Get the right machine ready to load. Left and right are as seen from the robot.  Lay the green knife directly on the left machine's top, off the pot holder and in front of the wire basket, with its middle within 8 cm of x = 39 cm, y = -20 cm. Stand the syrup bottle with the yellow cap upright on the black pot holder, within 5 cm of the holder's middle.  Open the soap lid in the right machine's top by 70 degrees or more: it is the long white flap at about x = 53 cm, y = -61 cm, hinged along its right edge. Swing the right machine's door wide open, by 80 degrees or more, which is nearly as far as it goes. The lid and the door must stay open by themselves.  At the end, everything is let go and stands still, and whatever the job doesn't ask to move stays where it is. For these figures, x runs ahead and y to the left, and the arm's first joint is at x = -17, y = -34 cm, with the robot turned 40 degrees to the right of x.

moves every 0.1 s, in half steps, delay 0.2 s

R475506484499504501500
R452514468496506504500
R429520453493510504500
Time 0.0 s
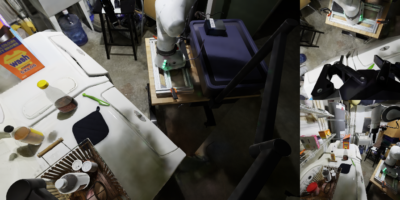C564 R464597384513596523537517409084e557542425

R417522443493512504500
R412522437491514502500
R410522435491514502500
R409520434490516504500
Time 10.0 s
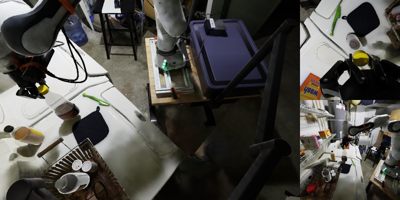C564 R396631314496600495497495400040e486550400

R573498456503514503490
R575502458503514503490
R570504462504514504490
R561504467504514504490
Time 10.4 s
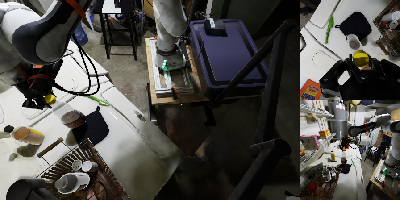C564 R408631303497600495493495400040e489549397

R551510473504512504490
R539512484505512506490
R529514490505510506490
R520516495504510507490
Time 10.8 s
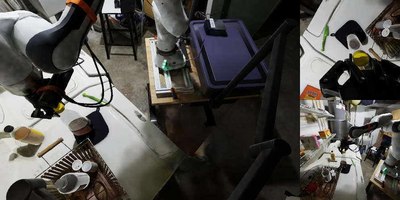C564 R417631297498600495490495401040e490549395

R510512502504508507490
R505516503504508507490
R501518504502506509490
R500522503502506509490
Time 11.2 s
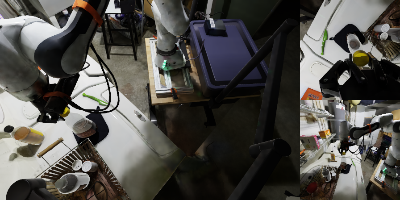C564 R420632295498600496488496401040e491549394

R500524500502506509490
R497520500501506510490
R496520498500506508490
R492520500500506508490
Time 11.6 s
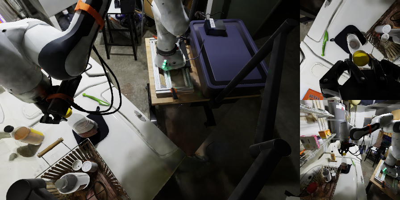C564 R422634295498600497487497401040e491549394

R490518501500506508490
R490516501500504508490
R490514501500504508490
R490512501500504508490
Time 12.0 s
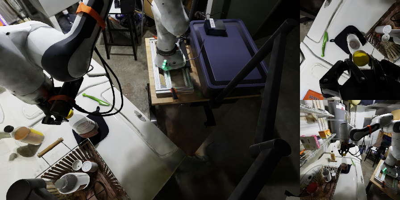C564 R422635295498600497487497401040e491549394

R490510501500504508540
R490510501500504508540
R491510502501504507540
R497508505501504504537
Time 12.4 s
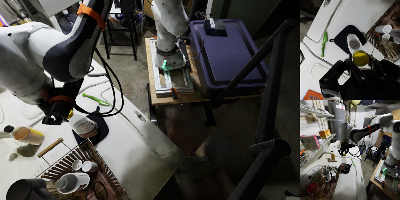C564 R421636294497600497487496401046e491549394

R503510506501502501529
R503508506501500501521
R503504506500500500512
R503500506
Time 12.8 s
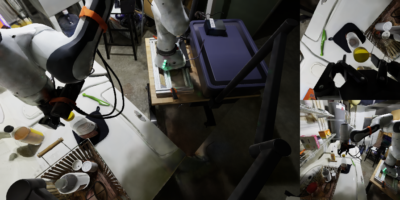C564 R420637294494600497485496401080e491549394

R501498504
hold
hold
hold
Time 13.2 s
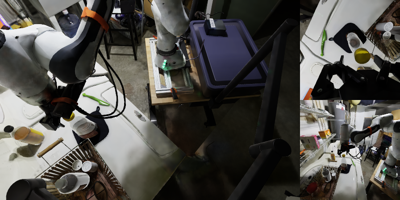C564 R421637295494600497486496401084e492549394

hold
hold
hold
R502500496
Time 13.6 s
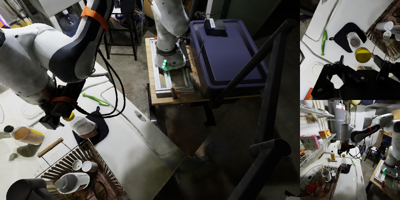C564 R420637295494600497485496401084e492549394

R502500496
R502500496
R502500496
R502500496
R502500496
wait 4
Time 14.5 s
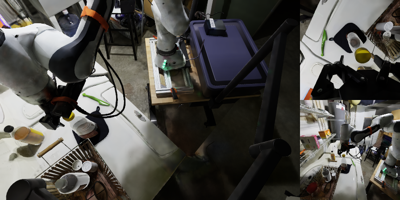C564 R421637295494600497485496401084e492549395

R472500511501504499500
R443500524501510499500
R430498530501512499500
R427514544501516499500
R433530551503516497500
R441542558503516497500
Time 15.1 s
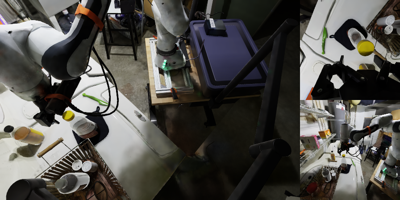C564 R413636299494600497480495402084e490549395

R458548564503516497473
R475552574503516497473
R490552582503516497475
R509548588503514497484
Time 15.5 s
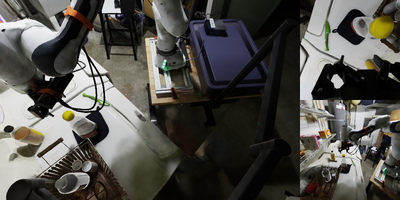C564 R405644310496600498471497404068e487550397

R524540593503512500493
R537532598503512500500
R547528600503510500500
R554526599503508500500
